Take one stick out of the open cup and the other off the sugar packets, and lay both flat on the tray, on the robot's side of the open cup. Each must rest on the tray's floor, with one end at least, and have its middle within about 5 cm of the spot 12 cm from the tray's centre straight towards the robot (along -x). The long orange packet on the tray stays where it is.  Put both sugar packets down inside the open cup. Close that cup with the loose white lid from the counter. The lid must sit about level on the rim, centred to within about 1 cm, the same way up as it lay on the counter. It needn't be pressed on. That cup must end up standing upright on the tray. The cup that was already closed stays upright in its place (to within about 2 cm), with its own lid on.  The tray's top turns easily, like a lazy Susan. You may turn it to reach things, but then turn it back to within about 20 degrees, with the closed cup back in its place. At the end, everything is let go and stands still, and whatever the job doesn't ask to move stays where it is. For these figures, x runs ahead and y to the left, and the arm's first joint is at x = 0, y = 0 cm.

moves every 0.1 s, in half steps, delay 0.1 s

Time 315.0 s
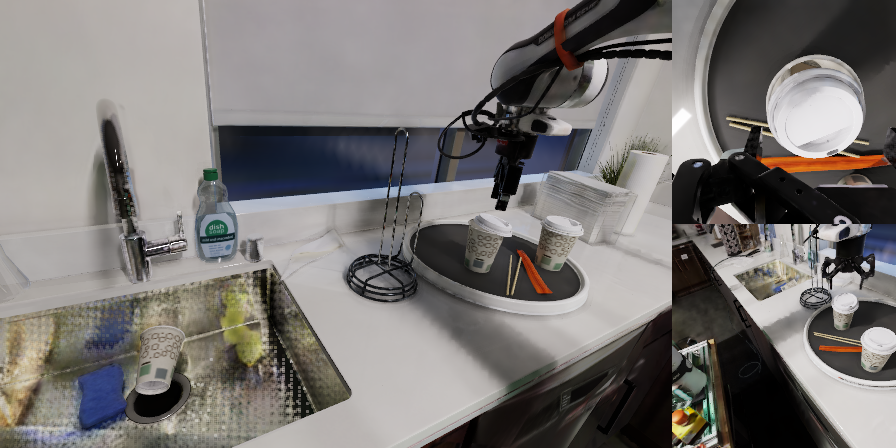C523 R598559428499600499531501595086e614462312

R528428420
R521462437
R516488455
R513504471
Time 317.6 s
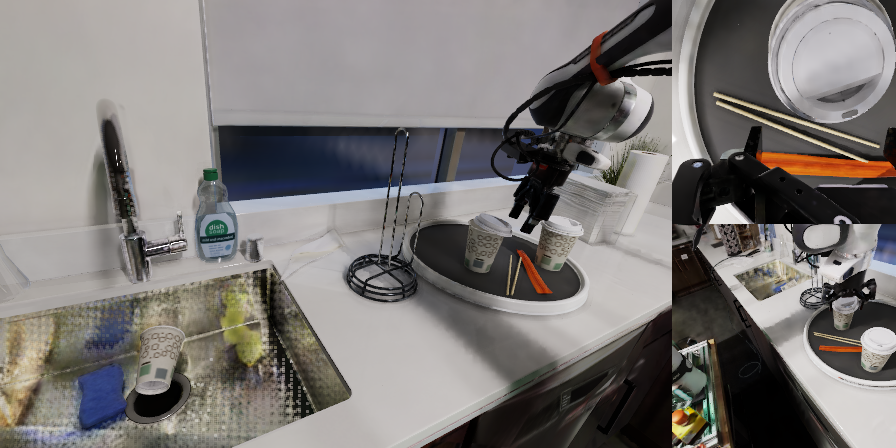C523 R610572425481598504519500598086e620460312

R489506515500498508500
R493504512500498508500
R495504512500498508500
R497504512
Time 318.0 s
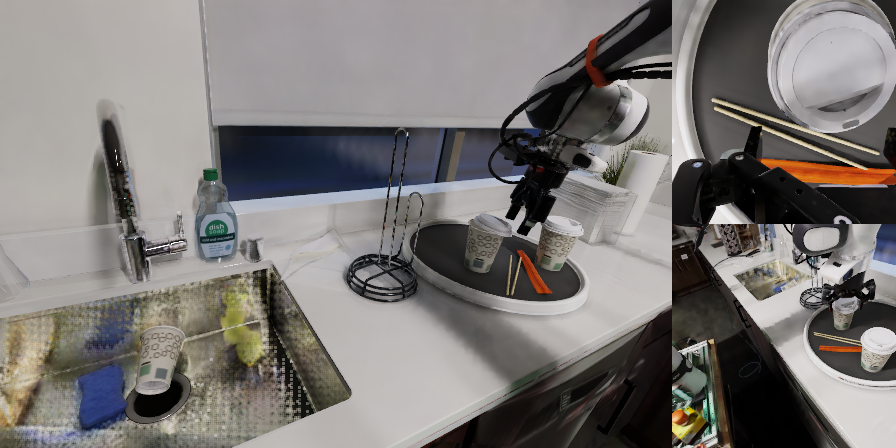C523 R609572425480598504518500598086e619461313

R499504512
R497504510
R496504506
R496504502
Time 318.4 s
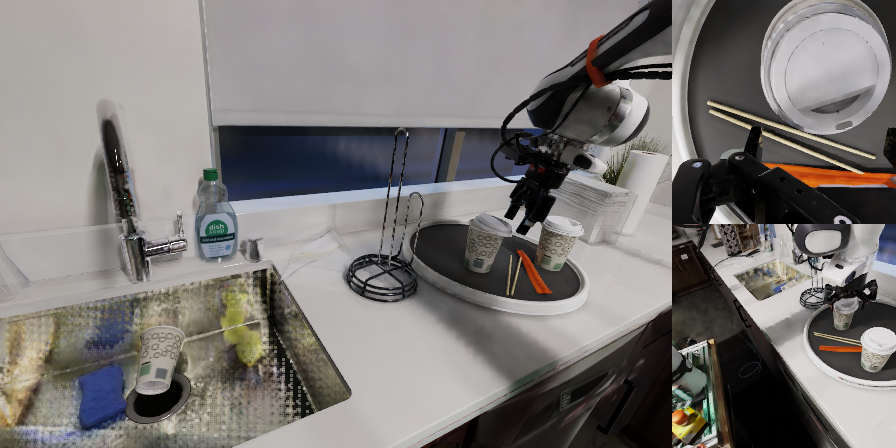C523 R609573427478597505518499598086e620461314

hold
hold
R502496496
R502496496
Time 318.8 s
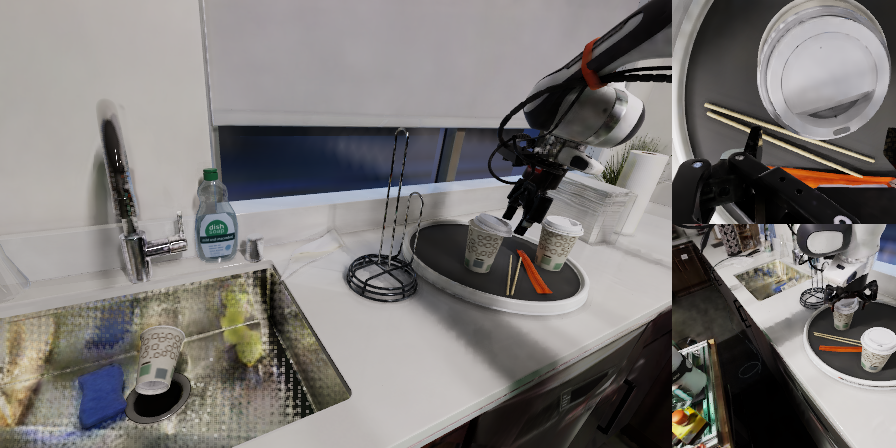C523 R608573427478598504518500598086e619462315

R502496496
R502498496
R502498496
R502498496
R502498498
R502498498
R502498498
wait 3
R494494498500500496500
R486490501500500494500
R470486504498500492500
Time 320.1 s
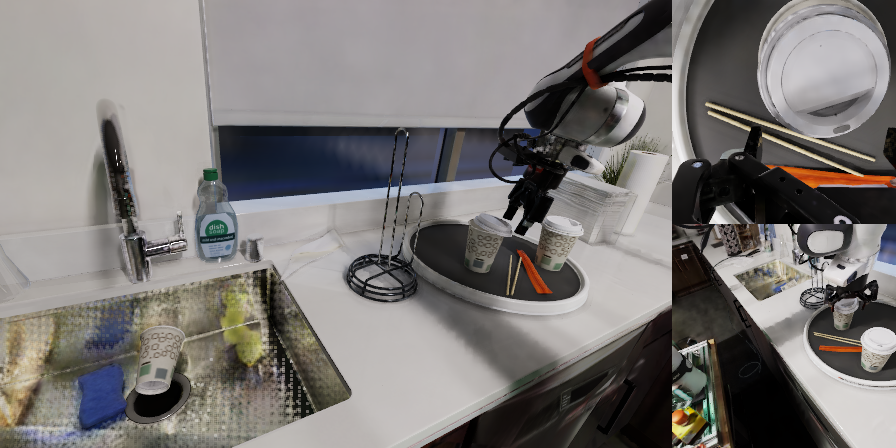C523 R608573427478597504518500598086e619462315

R456484506498502490500
R452486506499502490500
R454490508500500492500
R468496508500500492500
